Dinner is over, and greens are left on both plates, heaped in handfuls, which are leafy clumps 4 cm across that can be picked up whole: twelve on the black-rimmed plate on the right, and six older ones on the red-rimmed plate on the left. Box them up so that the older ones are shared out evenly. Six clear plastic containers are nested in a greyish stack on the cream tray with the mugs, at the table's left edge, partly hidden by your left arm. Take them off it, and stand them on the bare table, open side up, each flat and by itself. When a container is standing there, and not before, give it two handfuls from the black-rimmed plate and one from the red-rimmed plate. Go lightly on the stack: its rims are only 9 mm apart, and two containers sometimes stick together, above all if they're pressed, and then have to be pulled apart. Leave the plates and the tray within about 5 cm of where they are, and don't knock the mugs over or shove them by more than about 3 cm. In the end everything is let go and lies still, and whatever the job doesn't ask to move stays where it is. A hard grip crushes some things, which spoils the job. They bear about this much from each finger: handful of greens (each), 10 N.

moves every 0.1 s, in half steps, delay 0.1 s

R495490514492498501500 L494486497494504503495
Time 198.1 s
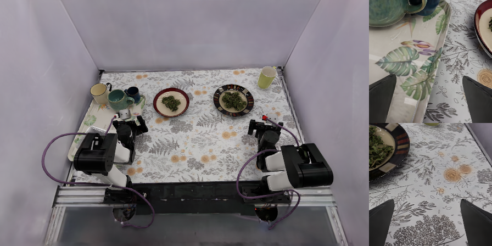C560 R594720372522514596597488479083 L434727380492525597598484512083

R491482527486494503500 L491470493487506507495
R479456570467488507500 L477428486472516515488
R467434607451480509500 L463390484459524522488
R454450630428474513495 L449382470441532530488
R449488625408472514495 L445414446418540534488
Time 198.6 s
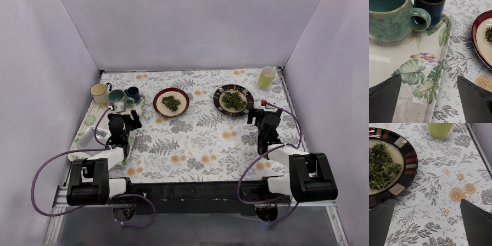C560 R591707386517522596598487485082 L429710381493527596599490509069

R443544617394470515490 L436466421398546535488
R442568609390470517493 L423478405390548537488
R449562585402474516490 L412482398394552535488
R455544566414476515494 L408490396398554533488
R469530527434482513494 L422512397409552527492
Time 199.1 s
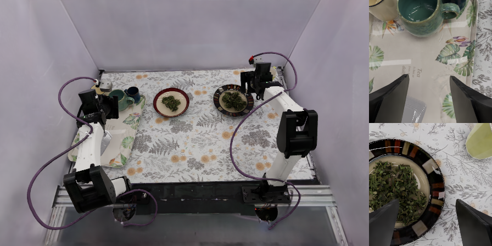C560 R581706419500565576599492507069 L411694377496564577599513494049

R478520502449486511500 L442524401420548518500
R489516475463492506500 L468520418441540510500
R497508474475494505500 L478504439461530508500
R500500478488496503500 L490496459477520504500
R499496488494498503500 L495492473488512503500
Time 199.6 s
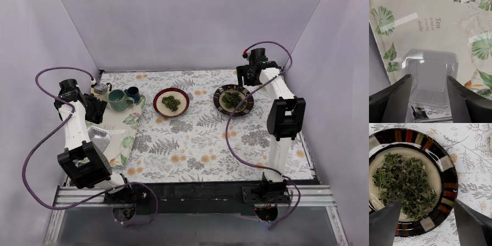C560 R578710422493582557599498514066 L400696365502588547593516467044

R500492498 L494490485494506501500
R500490500 L493490491
R502490502 L492490495
R502492504 L492488497
R504498502 L494490497
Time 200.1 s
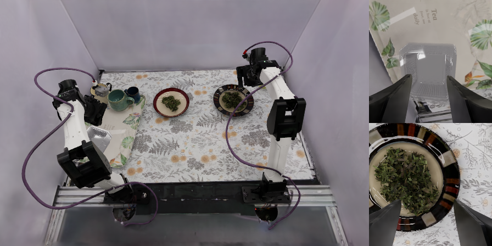C560 R577709421492583555599499515066 L400696363503590543592515463044

L498494498
hold
hold
hold
hold
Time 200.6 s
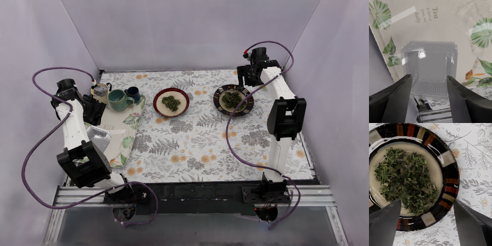C560 R578709421492583555599500515066 L399695363503590543592515463044

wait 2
R486500499
R472500495
R447502488
R427504484
R425504482
R437502483502502498500
R471496489
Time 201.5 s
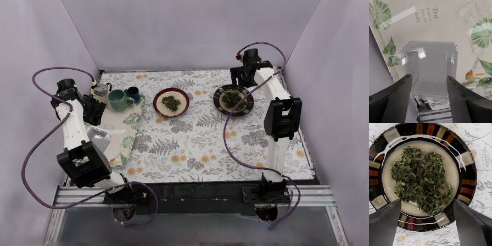C560 R568710419489584553598501519066 L399695363503590543592515463044

R490492495504508498500
R502490496504508498500
R500488498504506498500
R500488498506506499500
R500488498506506499500
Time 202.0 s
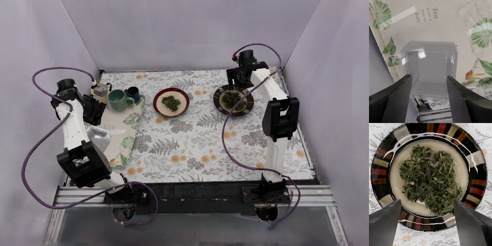C560 R565711419489584553598501519066 L399695363503590543592515463044

R500488496504506498500
R500484498504504500500
R500478500506502501500
R498482500
R498492500
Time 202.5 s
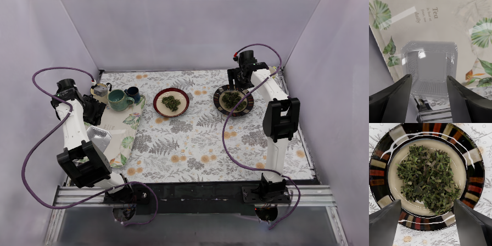C560 R566710418491583554599500516066 L399695363503590543592515463044

hold
R498512500
R498512498
R498512498
R498512498
R490516501496492496500 L505506488
R481520504497484492500 L508512477
R459534510494464483495 L519528452
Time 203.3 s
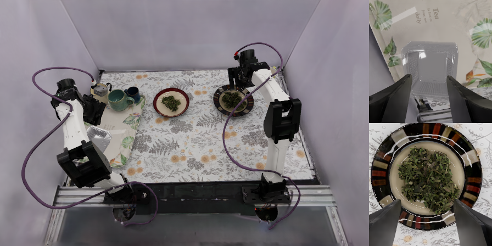C560 R566708418491582556599500516065 L399695363502590543591515463044

R442548516491448475495 L530544425498498500500
R442560520491444473494 L527556430
R448562513489444473494 L519560450
R472560503490460481494 L506556479
R487554505493476487494 L501554490
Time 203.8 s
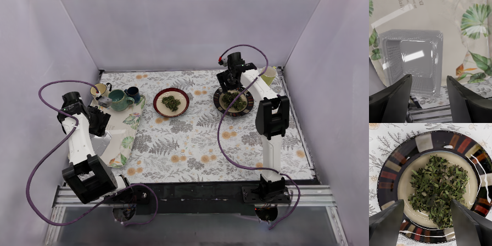C560 R556717421487585551591489541057 L404702353502590543592515463044

R498546504497486494495 L498534496
R498546504498490498500 L498522496
R498544502496492498500 L499514494
R498532502496494498500 L501514490
R495520506 L503514488
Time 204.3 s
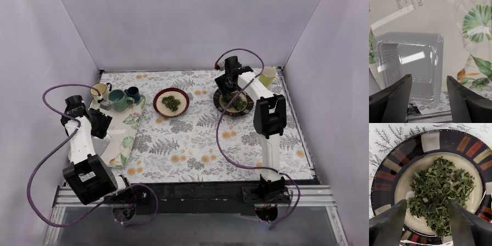C560 R555722421488587549588487546051 L403706354501590544592516464044

R496520504 L503516486
R496520504 L503512486
R496520504 L501506490
R496518504
R496510504
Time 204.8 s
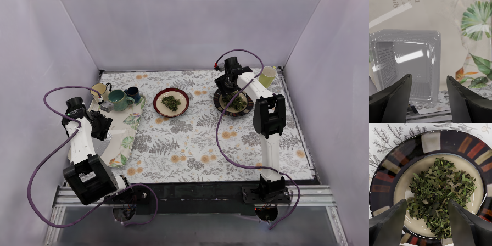C560 R555724421488587548587486547051 L403708352502590543592515464044

R496496504
R495488506
R495486506
R498488504
R498492502
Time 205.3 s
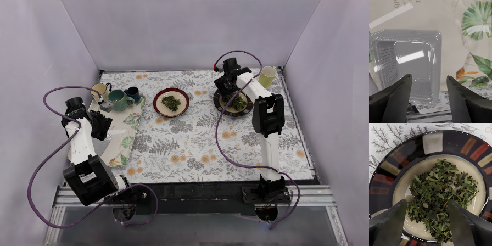C560 R555725421488587547586486548051 L403708352502590543592516463044

hold
hold
hold
hold
L501514492
L497526486
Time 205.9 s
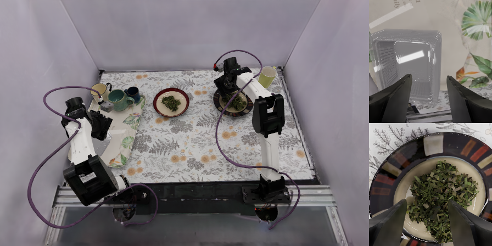C560 R555725422487587547586486549051 L403708352502590543592516463044

L498536484
L495532493
L493526505508500503500
L495524514510502503500
L494520515510502503500
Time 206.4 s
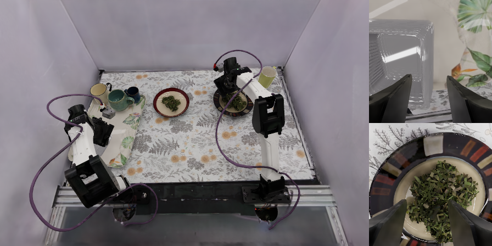C560 R555725422487587547586486549051 L404716347503592539592513464044

L494516517510502503500
L494506517510502503500
L494498517508502503500
L496494516508502501494
L499494514506500501494
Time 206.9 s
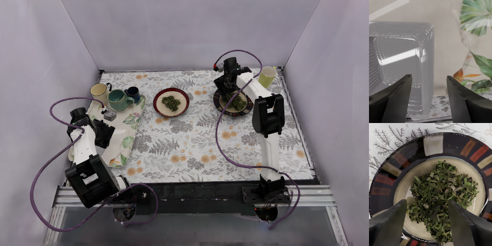C560 R555725422487587547586486549051 L403719347502591541592514464043

L499494514506500501488
L499496512506500501488
L501496510506500501488
L501496508504500498488
L504498504502502498488
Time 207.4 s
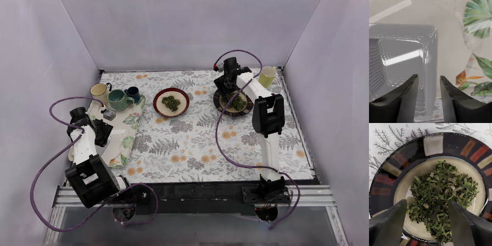C560 R555725422487587547586486549051 L402719348501591542592516464026

L504500502500502498488
L502500502500500498490
L502500500500500500492
L502484500500500500494
L502468500500500500495
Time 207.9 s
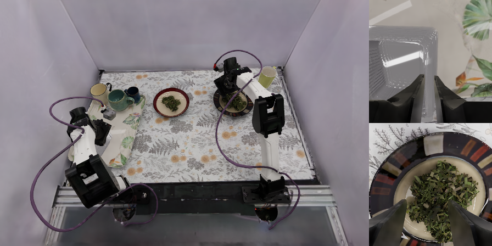C560 R555725422487587547586487549051 L403718349501590543592516464011

L500442500500500500495
L500416502500500500504
L506402499
L513402491
L545432473
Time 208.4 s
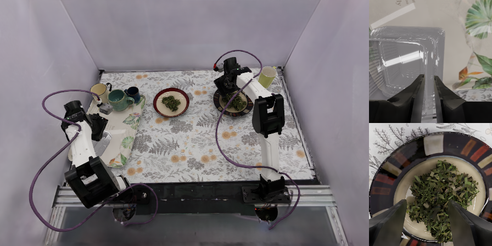C560 R555725421487587547586487549051 L402707351500589545592518464011

L573456459494498495500
L577480458492498495500
L561492458492494497500
L526508465488490499500
L507516473486488501500
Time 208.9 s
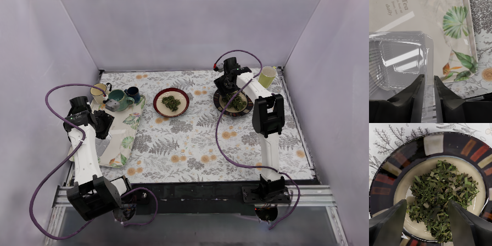C560 R555725421487587547586487549051 L414698348504588548590518460011

L496514481488490501500
L494512485490490503500
L494510485490492503500
L495510487490494503500
L495510487492494501500
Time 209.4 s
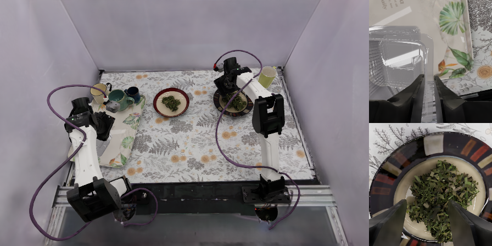C560 R555725421487587547586487549051 L414699346503589546591516463011

L497508492494496501500
L498506496
hold
hold
hold
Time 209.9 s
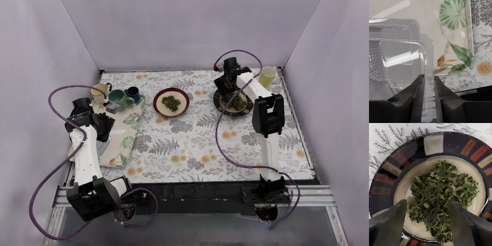C560 R555725421487587547586487549051 L413700345501590543592516465011

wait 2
R498512500504500496500 L515498510
R498524500507498493500 L529498515502498500500
R500536500507498493500 L567496535502492500500
R500548500505498492500 L591494552502484500500
R502552504503500494500 L615494570504476500500
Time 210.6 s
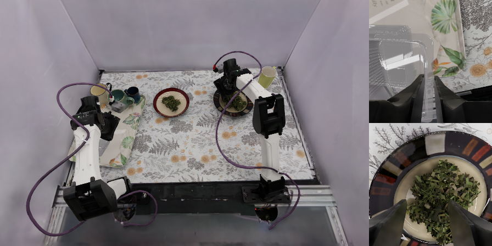C560 R555726421487587548586485549051 L421700346502591541591515462011

R505554507 L620488583508466501500
R505554507 L621484595514458501500
R508560503 L622488601518452500500
R510558501 L620508599518448500500
R510554499496502496500 L618524597518444500500
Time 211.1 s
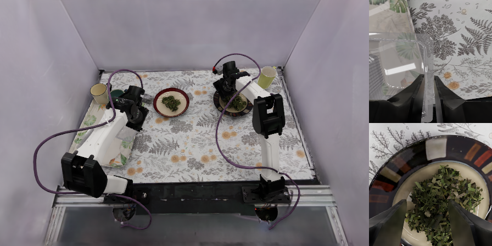C560 R554729422487585551585484549051 L448705358497593535593515468011

R508552497496502496495 L611538592520444500500
R509552495494502495495 L605546590520444498500
R507554493494502495494 L573558574522456498500
R509550493494502495494 L544566559521468496500
R507548493494502495494 L517558544521478496500
